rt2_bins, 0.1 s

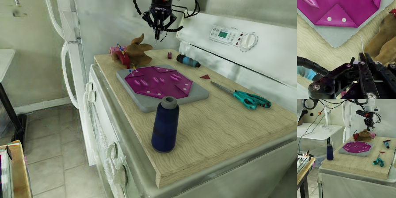R 678 185 201, 1 9 -100, -60 80 7, 5. Camera 217 -372 348, 52 67 -53, 81 -59 5

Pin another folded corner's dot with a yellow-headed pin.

0 127 125 119 127 129 128 254
